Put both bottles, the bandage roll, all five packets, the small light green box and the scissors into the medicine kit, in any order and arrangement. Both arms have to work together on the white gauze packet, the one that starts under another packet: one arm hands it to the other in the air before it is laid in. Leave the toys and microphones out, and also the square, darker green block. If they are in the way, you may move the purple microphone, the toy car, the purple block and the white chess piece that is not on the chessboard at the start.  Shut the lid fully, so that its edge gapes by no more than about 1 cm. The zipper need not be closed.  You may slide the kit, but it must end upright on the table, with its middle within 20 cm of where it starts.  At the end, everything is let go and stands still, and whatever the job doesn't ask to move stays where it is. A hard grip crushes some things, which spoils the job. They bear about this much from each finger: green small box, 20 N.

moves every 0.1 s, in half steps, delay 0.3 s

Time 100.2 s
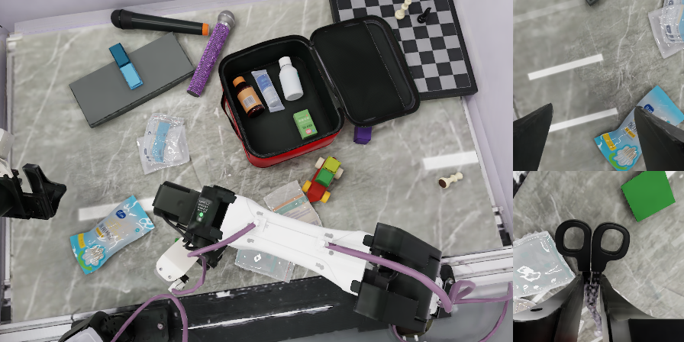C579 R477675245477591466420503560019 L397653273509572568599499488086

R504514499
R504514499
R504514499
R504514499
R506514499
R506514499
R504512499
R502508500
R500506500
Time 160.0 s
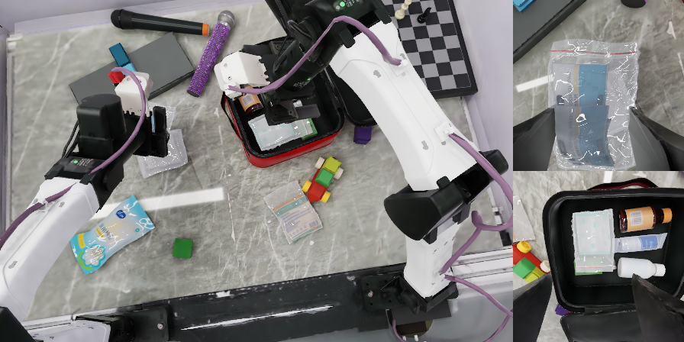C579 R508642307454588489469495595085 L442670304511573567599500484070

R508516440484542496500 L577442500494546503500
R509518449490540497500 L571458493491544505500
R501514458502542502500 L578474492489546505500
R496518467507544507500 L582488488487546506500
R498528471507540507500 L578494490487544504500
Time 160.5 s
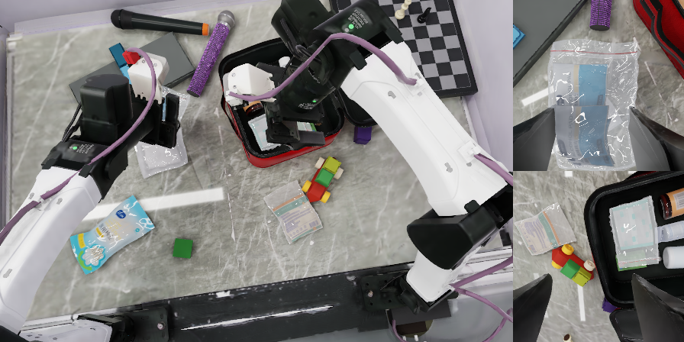C579 R512642293457589485489511599085 L452658308521571567595502468070

R495528477509542507500 L586496493489544505500
R490530485511542509500 L588498493490544503500
R492536485509542507500 L587500495492542503500
R492540485509542507500 L591504496492544503500
R491542489511544507500 L594508494491546505500
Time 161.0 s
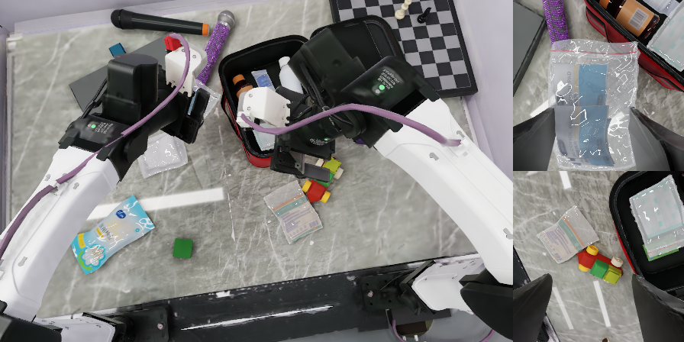C579 R516641282453588497510508599085 L467653309534574558585503448070

R491544491511544507500 L589506495492544503500
R491548491511544507500 L593506496492546503500
R489550495511546509500 L592508492490546503500
R490552497511544509500 L588506491492544503500
R490556497511546509500 L590508489490546503500
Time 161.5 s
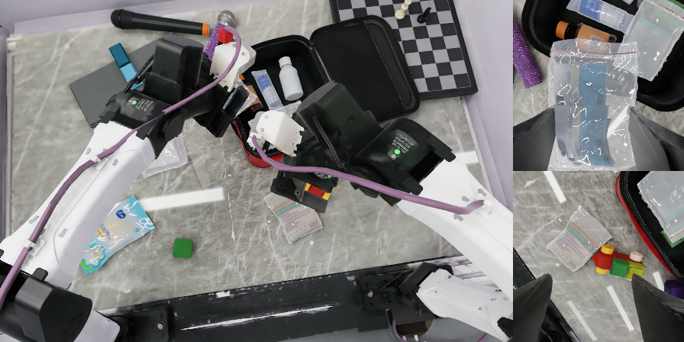C579 R518646274453587511531505595085 L484653312544576548571503430070

R490558501511548509500 L591510485489548505500
R488558500511546509500 L586510487489546505500
R490566501513550510500 L577534482489542505500
R492572499515554512500 L568558476487540504500
R492560503513546512500 L544556473487532504500
